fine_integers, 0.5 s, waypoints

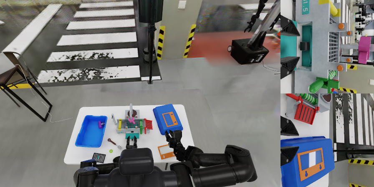R 377 -264 236, 83 10 -54, 8 -100 -6, 22. L 420 45 61, 97 -3 -26, -3 -100 1, 43. Camera -77 -35 1304, 64 -1 -77, -5 -100 -2
37727,-26439,23630,-26821,-621,-14560,2180,41971,4476,6139,24721,-284,18946,4256

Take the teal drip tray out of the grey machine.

37723,-26413,23647,-26810,-613,-14577,2173,48289,4317,4406,24732,-299,18949,4304
